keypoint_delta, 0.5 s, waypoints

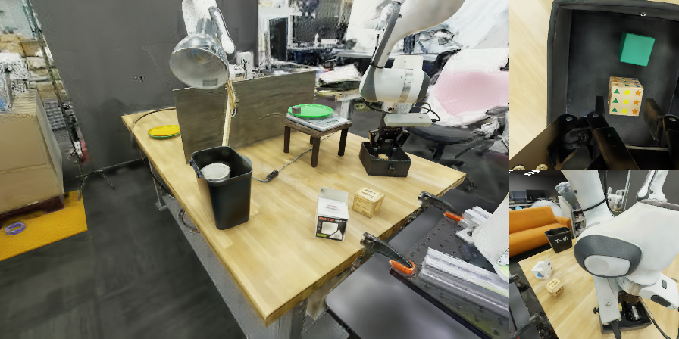R 483 429 859, 0 100 1, -100 0 9, 43. Camera 479, -1 50 87, 100 2 0

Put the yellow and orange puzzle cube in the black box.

R498384495521500497479500499
